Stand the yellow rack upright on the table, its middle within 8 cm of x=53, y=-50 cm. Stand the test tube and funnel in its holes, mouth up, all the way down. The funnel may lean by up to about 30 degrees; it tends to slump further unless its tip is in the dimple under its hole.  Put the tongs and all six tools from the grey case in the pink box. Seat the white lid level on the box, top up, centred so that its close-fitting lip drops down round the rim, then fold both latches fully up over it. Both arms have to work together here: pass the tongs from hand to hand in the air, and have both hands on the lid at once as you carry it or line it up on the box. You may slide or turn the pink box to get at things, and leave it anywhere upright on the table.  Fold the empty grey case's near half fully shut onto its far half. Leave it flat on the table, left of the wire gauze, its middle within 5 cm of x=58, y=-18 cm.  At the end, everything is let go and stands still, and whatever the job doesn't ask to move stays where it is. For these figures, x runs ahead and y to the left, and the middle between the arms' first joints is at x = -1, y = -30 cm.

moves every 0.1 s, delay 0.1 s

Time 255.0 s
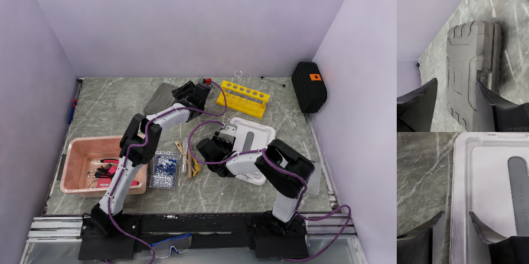C558 R534729381530537588595499468030 L480718435469541585553582480048

L501502494496498499500
L502502494496498499500
L503501494496499498500
L504498494497499498500
L505499495497499497500
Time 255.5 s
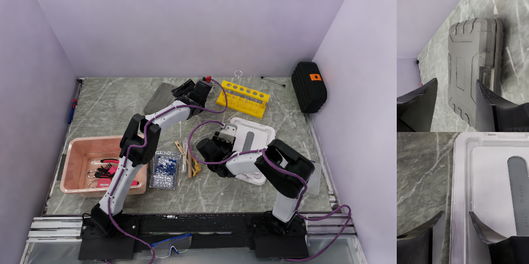C558 R534729381530537588595499468030 L480716434468544584555581479048

L504501495497499498500
L504501496498500498500
L503504496
L502506496
L502506496
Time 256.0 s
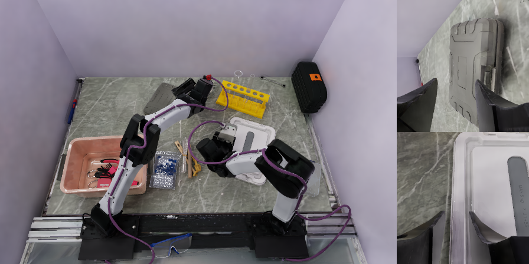C558 R534729381530537588595499468030 L481715434468545583556580479048

L502506496
L502506496
L502505497
L501503498
L500502499
hold
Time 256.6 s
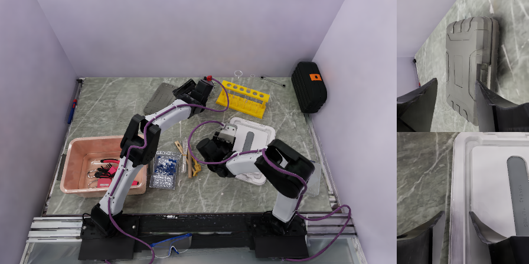C558 R534729381531537588595498468030 L482716433469546583556579477048

hold
hold
R500503500 L489492493499500498460
R500507499500499500500 L480484486497501495460
R500511499501498500500 L470475479496502493464
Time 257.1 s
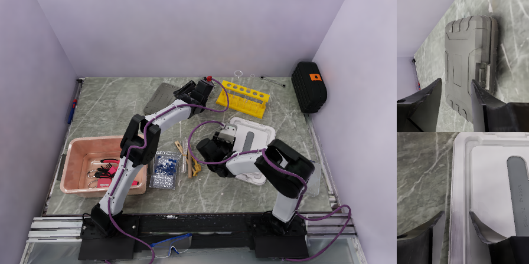C558 R534730380531537588595498468030 L481717431469548582556579475023

R499511500 L474468484499501492492
R496509502 L471460486500501491500
R494505504502498502500 L470465485499501491500
R494504504502499503500 L467474478495502492500
R495504503 L473482482495502494500
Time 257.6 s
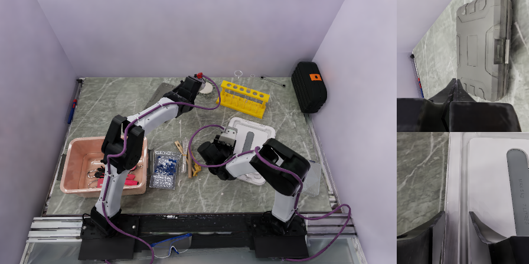C558 R535734380530537588595497468030 L473706424476553581562573471000

R495505503 L472481481495502493500
R496506503 L471481479495503493500
R496509502 L467482474493504493500
R497509501 L472483480495503494500
R497508500 L472483479496503493500
